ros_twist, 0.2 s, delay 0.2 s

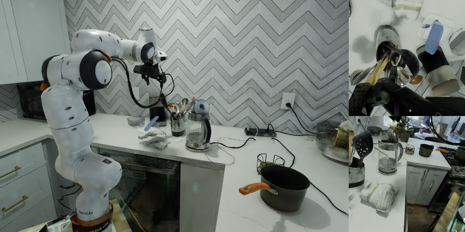R 458 405 395, 31 40 -86, -61 78 15, 84. Camera -47 -659 549, 50 82 -28, 86 -52 0

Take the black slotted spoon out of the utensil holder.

twist: {linear: {x: 0.069, y: 0.055, z: -0.067}, angular: {x: 0.00, y: 0.28, z: 0.03}}
gripper: {position: 0.059}
